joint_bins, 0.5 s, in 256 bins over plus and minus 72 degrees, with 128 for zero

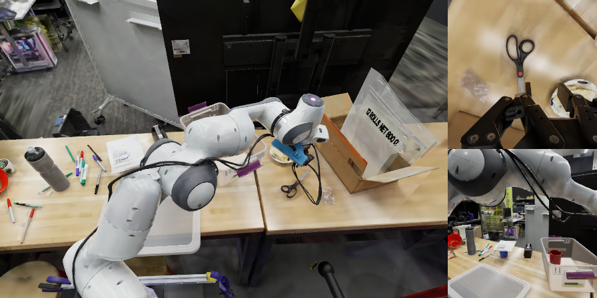R joints -43 39 -17 -73 15 117 -9, 442 -620 170, 6 -6 -100, 80 60 1, 43. Camera -181 -277 976, 66 -5 -75, -7 -100 1

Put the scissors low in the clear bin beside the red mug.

124 139 130 131 130 135 125 122
